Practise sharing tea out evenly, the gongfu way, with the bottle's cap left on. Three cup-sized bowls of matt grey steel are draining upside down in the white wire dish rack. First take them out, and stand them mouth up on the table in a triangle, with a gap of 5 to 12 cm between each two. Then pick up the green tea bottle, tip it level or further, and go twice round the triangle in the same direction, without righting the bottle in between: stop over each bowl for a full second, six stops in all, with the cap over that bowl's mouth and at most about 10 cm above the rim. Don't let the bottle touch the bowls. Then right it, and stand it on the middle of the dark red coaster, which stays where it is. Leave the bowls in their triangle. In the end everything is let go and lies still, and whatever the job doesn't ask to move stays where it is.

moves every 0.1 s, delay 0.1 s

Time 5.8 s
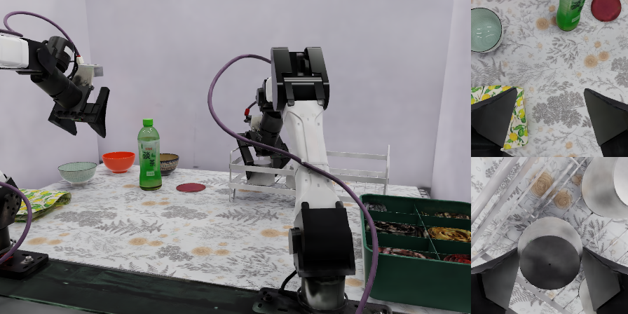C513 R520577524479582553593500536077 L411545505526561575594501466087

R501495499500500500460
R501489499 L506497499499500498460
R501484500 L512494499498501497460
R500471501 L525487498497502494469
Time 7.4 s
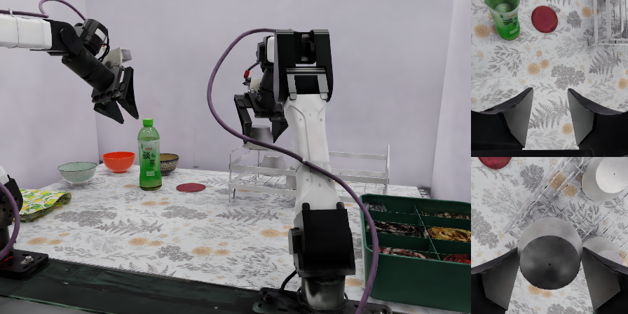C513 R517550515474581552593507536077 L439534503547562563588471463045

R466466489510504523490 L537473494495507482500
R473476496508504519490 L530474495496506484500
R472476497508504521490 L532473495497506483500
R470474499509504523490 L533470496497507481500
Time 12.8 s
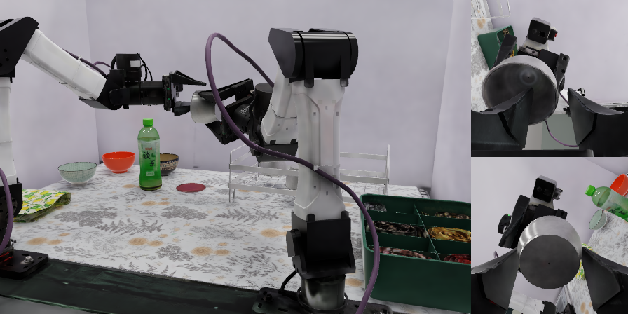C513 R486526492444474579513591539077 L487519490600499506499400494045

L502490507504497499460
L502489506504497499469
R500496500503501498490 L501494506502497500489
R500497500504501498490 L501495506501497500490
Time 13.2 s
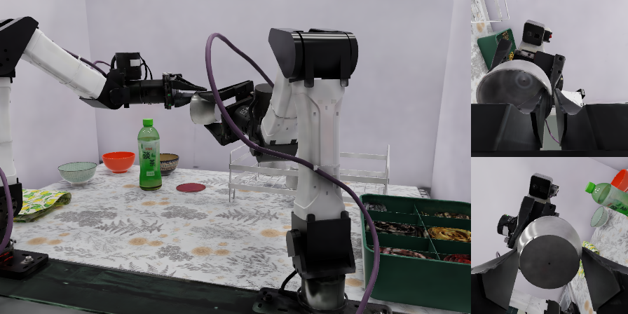C513 R486527492444475579511592536077 L487518490600497507498400491011

R500497500503501497490 L501496505500497500490
R500498500503501497490 L501496505
R500499500503501497514 L500497505
R500499500503501497511 L500497505
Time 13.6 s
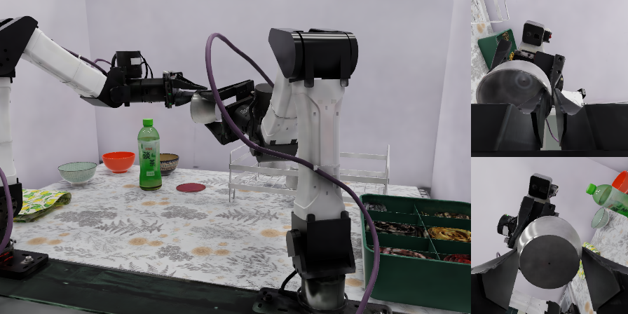C513 R486526492444475579511592537077 L487517490600498506498401490011

R500499501502501497510 L500498505
R498498499 L500500505
R498498499 L499501504
R498498499 L499501504
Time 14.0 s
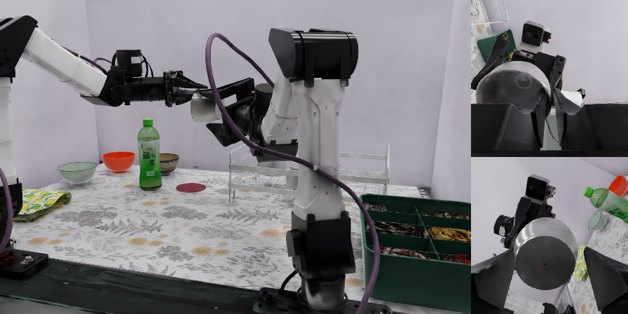C513 R487527492445475580513592538086 L488517490600497506498401489011

R498498499 L499500504
R503498496 L498500505
R509498494 L496501505
R521503496500499497500 L493505506500498501490
R530507498500498495500 L491510506501499502490
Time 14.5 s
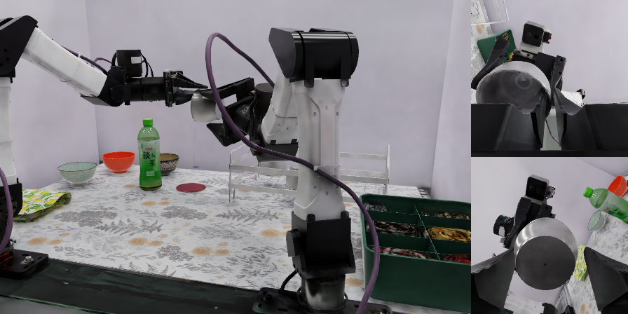C513 R487527492445475580514591538086 L488517490600497507498401489011

R536514509500499491500 L492519505503500505490
R541520521499501489500 L491528505505500507490
R543522531497503489500 L491532504508501507494
R534530537492502489500 L497536490511507508500
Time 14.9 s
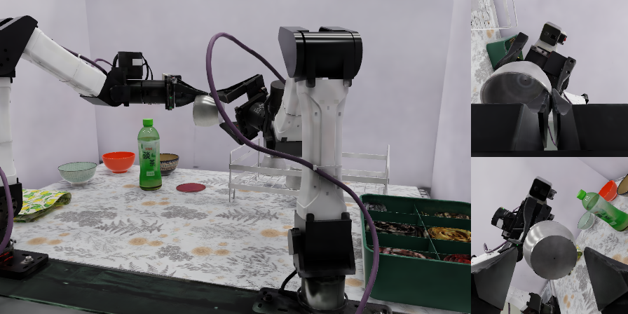C513 R495527494441476577525585546086 L487521494599503514504400491003

R524537538488499489500 L504540478512513509500
R524540539486500489500 L507543475512515510500
R528540541485501488500 L507543473513516511498
R531541541485502487500 L508541472513516511498
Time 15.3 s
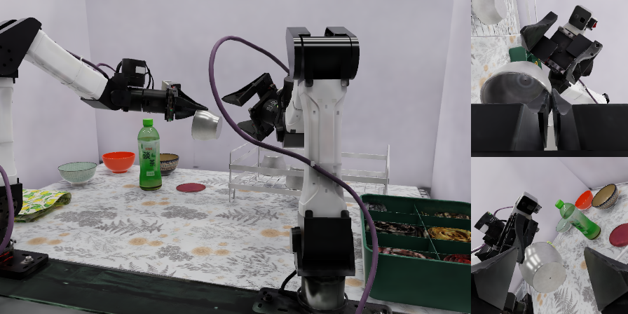C513 R503530507437486577542576549086 L488532496598514516517403485003

R529540537484502489500 L506536473513516510498
R530541537484502488500 L506533474514516510498
R530543537483503487500 L507531475514517510498
R527541531483503489500 L507523478513516507498
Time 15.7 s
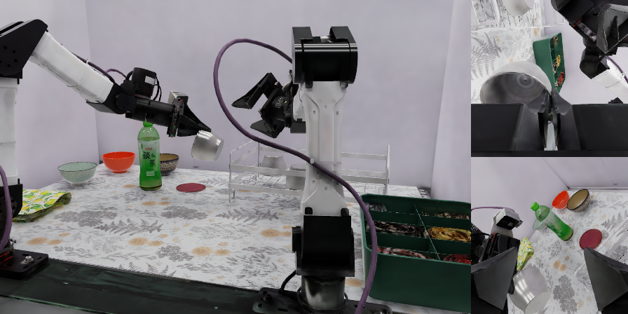C513 R510534519436498577556567549086 L489545492595528513531408477003

R529543531483504488500 L508519479514517508498
R530546531483504486500 L509515481516517508498
R531546533483505485500 L510513481517518509498
R532547531483506484500 L511514480517519510498
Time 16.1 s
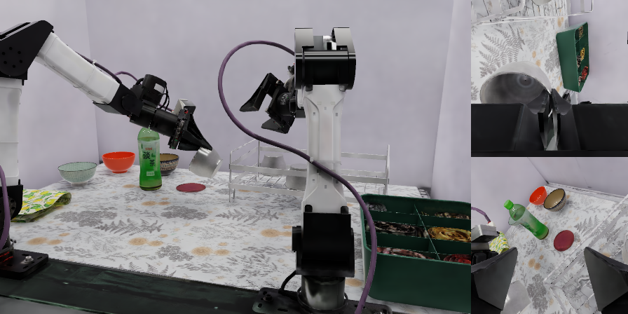C513 R516536528438509578568556548086 L490553491591540512542415469003

R530549525482506485500 L510515481516519512498
R529549522483507485500 L509515483515518512498
R528549519483508487500 L508512483515518512498
R528549517483509487500 L508511484514518512498
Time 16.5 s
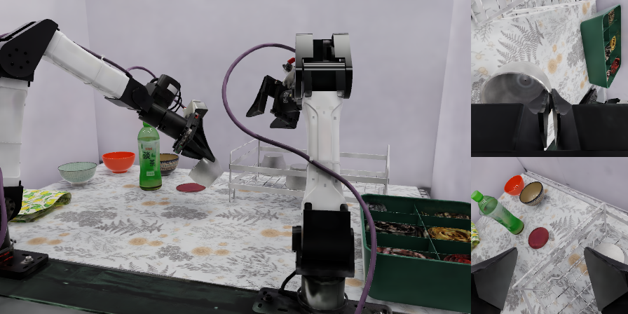C513 R520540537440522577578540549086 L491559489583555511553429454003

R526548514483510489500 L509509484514518512498
R524546512484510490500 L510508485513517512498
R520545509485510491500 L509508485513517512498
R517543509485509492500 L509507486512516512498
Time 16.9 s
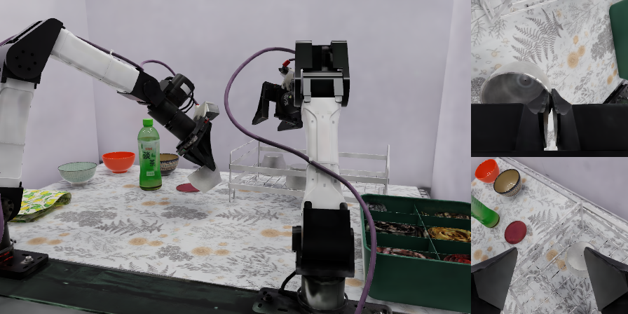C513 R526545543448534578585525546086 L491564487570570514562449440003

R516542508486509492500 L509506487511516512498
R515540507486509493500 L510506488511516512498
R512541505486509493500 L511506488511516512498
R510541504487509493500 L511507487511516513498
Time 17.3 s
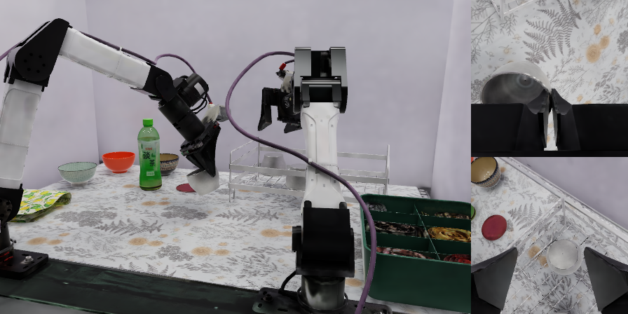C513 R529548546454541579589514544086 L491567487559579518565467432003

R509541504487509493500 L511507487510515513498
R509540502488509494500 L511507488508514511498
R510537502488509496500 L510505489505513508498
R510537501488509497500 L510505490504512507498
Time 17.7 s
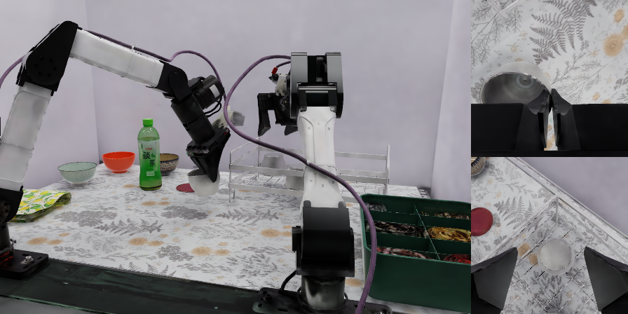C513 R529551548460547579590504544086 L492570485545586524563487424003

R510536501489510497500 L511504490504512506498
R509535500489510498500 L513503490503511504498
R508534499489509499500 L514503489502511502498
R507533500489509500500 L515503488500511501498
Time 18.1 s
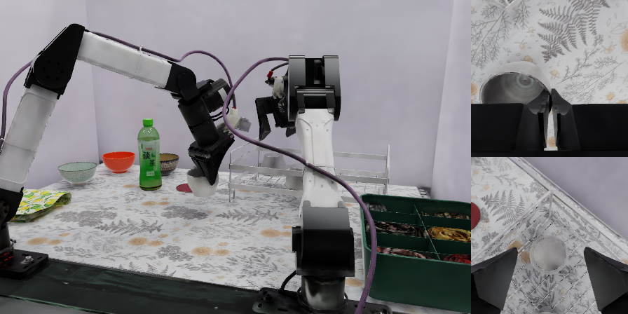C513 R530554549465551579590495543086 L491572485535589529561502421003

R508531499490509502500 L515501489498510498498
R507530498490509504500 L515500490497509496498
R506529496490509506500 L515499490496508495498
R506529496490509506500 L516499489496508494498
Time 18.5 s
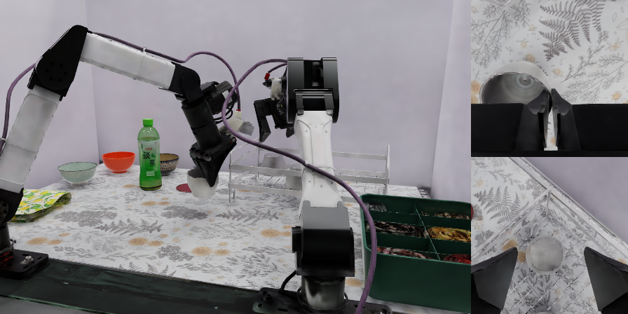C513 R531554550467552579590492543086 L491573485532589531560506420003

R506529496490509507500 L517499488495508494498
R505529496490509507500 L516499489495507494498
R504528496490509507500 L516499490495506494498
R503526496490508507500 L513498491495505494498
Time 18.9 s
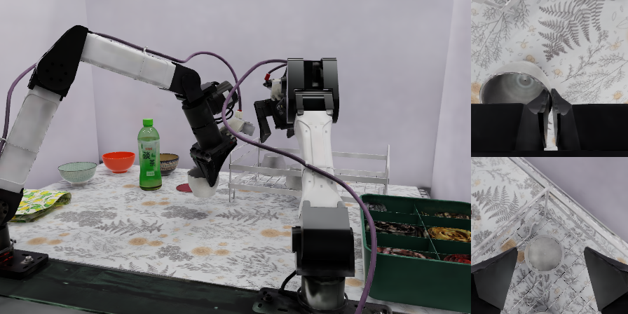C513 R532556550468553579591492542086 L491573485533589530558506418003

R502519496492506506500 L510498493496504495498
R500508497495504505500 L507498496497502497498
R499497499499502503500 L504499498
R498492500
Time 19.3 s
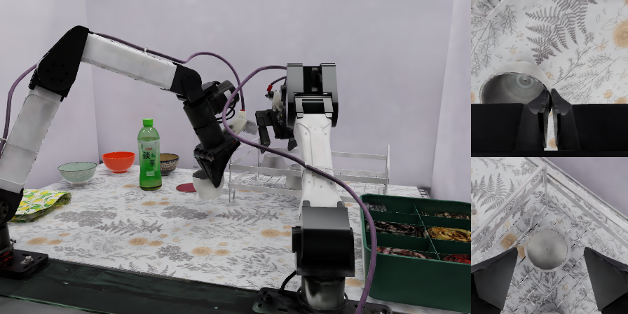C513 R532564548470559575593500537086 L494572483538589526554501416003

R499492501
R499492501 L498501500
R500492501 L498501500
R500492501 L498501500
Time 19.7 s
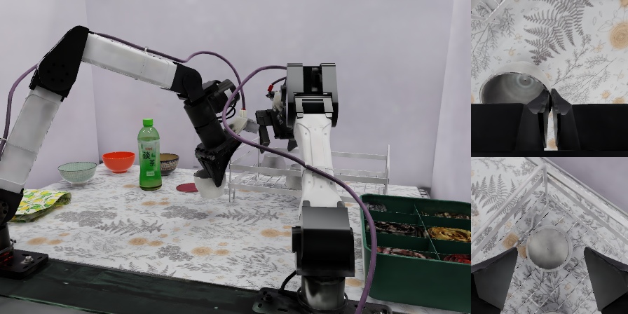C513 R532564548470559575593501536086 L495572483539589525554500416003

R500492501 L498501500
R500492501 L498501500
R500492501 L498501500
R500492501 L498501500
R500492501 L498501499
R500492501 L498501499
R501493501 L498501499
R500493500 L498501499
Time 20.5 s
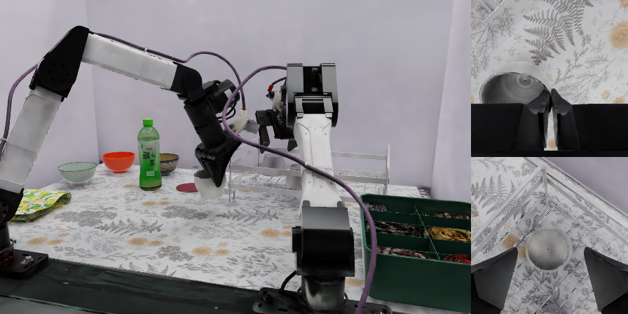C513 R532564549470558575593501536086 L495572483539589525554500416003

R499492500 L499505499
R498491499 L499508499
R498496498 L499517500
R498503497 L499527500
R499514498 L499535500
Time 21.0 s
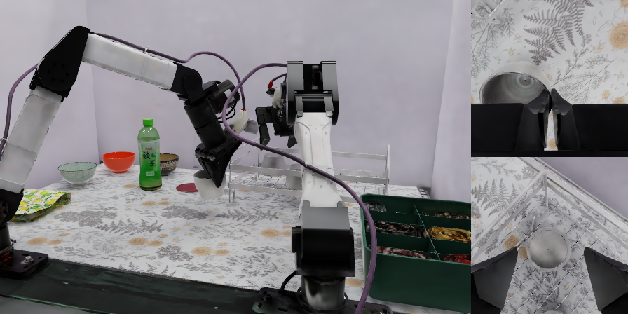C513 R532561548470557576593500536086 L495573483539589525554500416003

R499522500 L500539500
R499527502 L502531501
R499528502 L503523502
R499526503 L504514502502500497498
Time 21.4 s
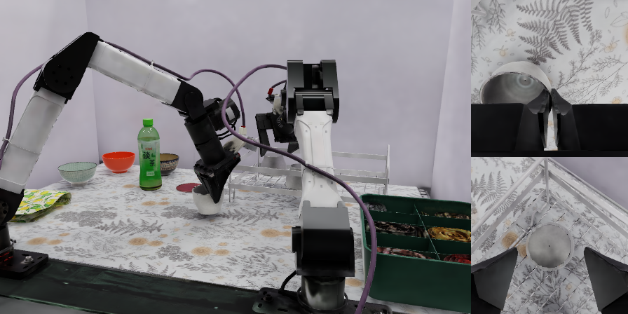C513 R532568547470558576593501536086 L494583482537590524554500416003

R499524504 L503510502
R499519504 L502508501
R499517504 L500507501
R498514503 L499507500
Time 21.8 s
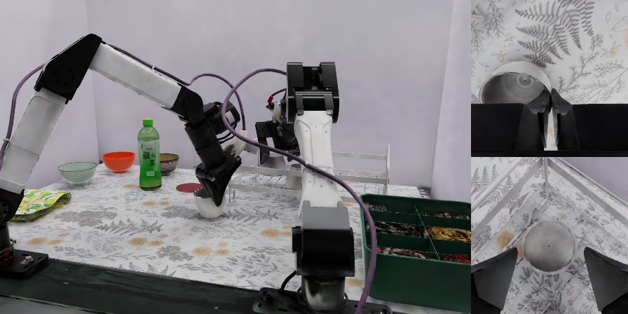C513 R532572547470557577593500536086 L495584483539589525554500416003

R498512502 L498507500
R499512501 L498507500
R498513500 L498505500
R498514500 L498505499
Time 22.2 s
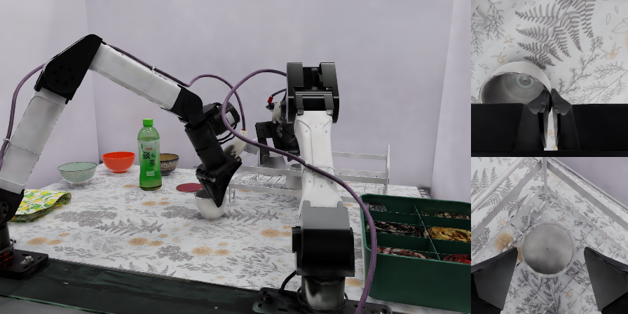C513 R532572548470556577593500536086 L495585483539588526554500416003

R498514500 L497505498
R499513499498500500460 L497505498499500501526
R499513499498500500460 L497504498499500501526
R500513499498500500460 L497503498498500502522
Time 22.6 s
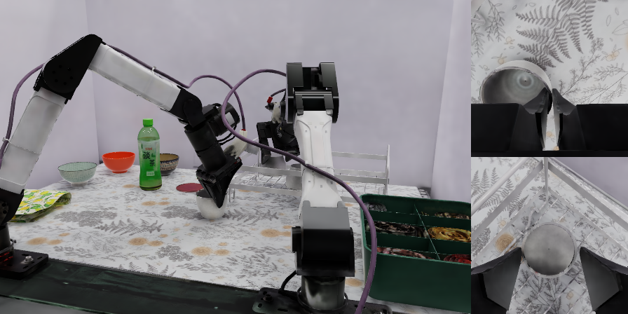C513 R531572548470556578593499536073 L495585483539588527554501416016

R500513499497501500460
R500513498497501500460 L501498500
R500513498497500500460 L501497501
R500512498 L502496501
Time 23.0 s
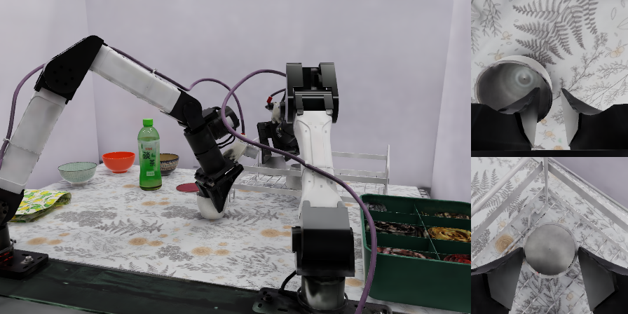C513 R531572548470555578593499536070 L494587482538589525554501416028

R500506498 L503490502500500499516
R500500498 L503485502501500499516
R500484497 L500475503500500498512
R500469497 L497466502
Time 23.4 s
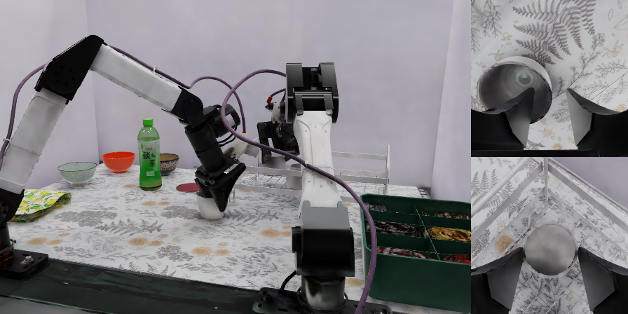C513 R531572548470555578593499536070 L495585482538589525554501416043

R499453492498500502490 L491453505498498495500
R497438488500500504490 L486441509496497492500
R490430475503501510490 L479431514494495487500
R485421462504501516490 L476424516493494483500
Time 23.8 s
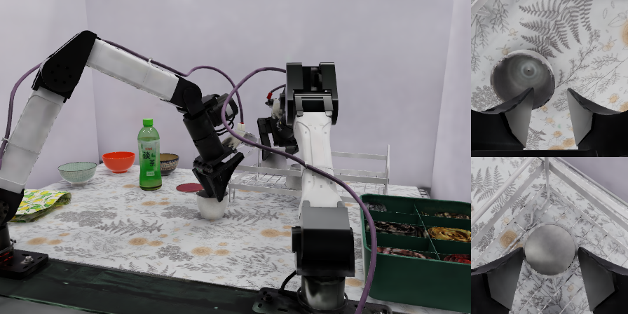C513 R531569546470560574593502536070 L493578484539590522555497417043

R486422467507501515490 L482442510495495486500
R488422483511500511490 L490462501496498490500
R485427487513499512490 L495471497496499491500
R481440477510500516490 L492470499494499490500
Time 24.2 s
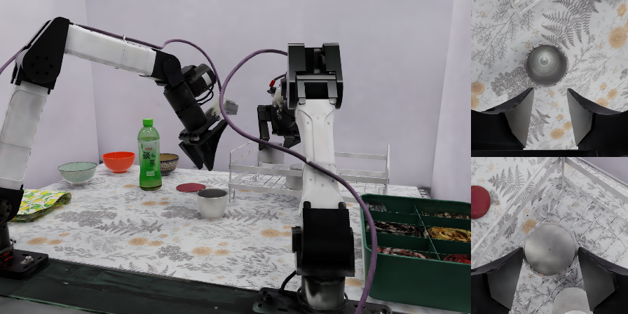C513 R529559538467559574594511533070 L487563489547586521560486421043

R478443466508500519490 L489461503493497488500
R481439476511500516490 L489462505496497489500
R479427480515500517490 L491457505496497487500
R476426479516500519490 L493457502495497486500
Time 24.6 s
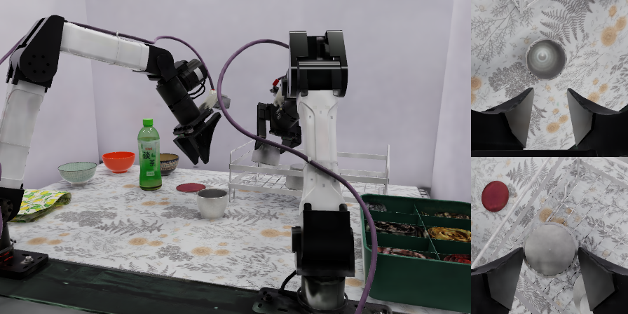C513 R525557528463558573593523529070 L484559490552584516561477424043

R474434473513500521490 L492458502494497485500
R469434470513501523490 L490455505493496484500
R466433471514501525490 L490454504493496482500
R469437475514501522490 L493458501494497484500
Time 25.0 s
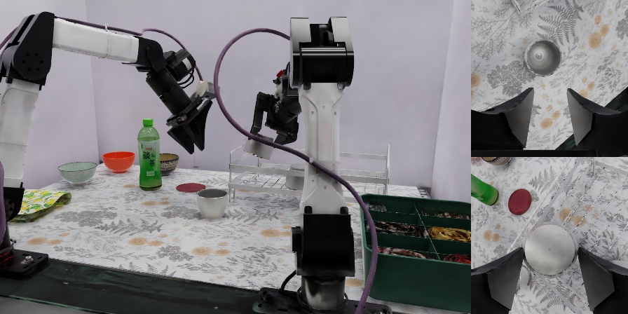C513 R519550518457548576588539525070 L481551493560579512562464430043

R467437475514501524490 L494458500493496482500
R467437475515502526490 L495457500492496481500
R474444480513501521490 L497464499494497484500
R474444481513501522490 L497464501493497483500
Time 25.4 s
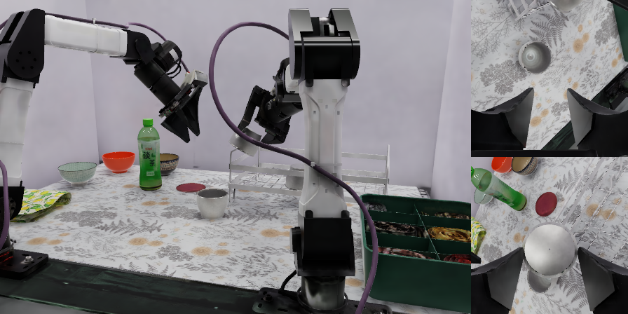C513 R511546511453539579582553523070 L478544494568573510561452437043

R474442484515502523490 L498465501493497481500
R473447479514503525490 L498463501491496478500
R472447478514503525490 L496463502491494477500
R476444484515504525490 L497465499490495476500
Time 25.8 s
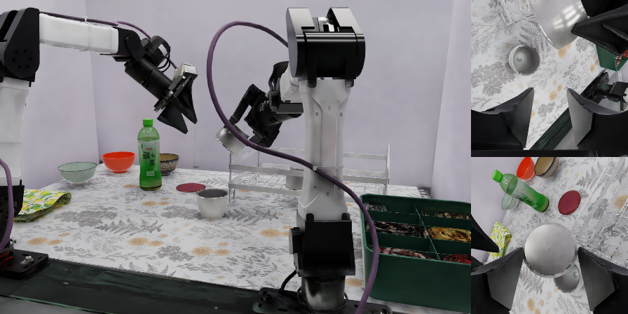C513 R503544504448528581571567522070 L477538496577564508557438447043

R481443488516506524490 L499467498490495476500
R484446490515506523490 L500469499490495476500
R486448490515506522490 L500470500490495477500
R488448491514506521490 L499470500490496477500
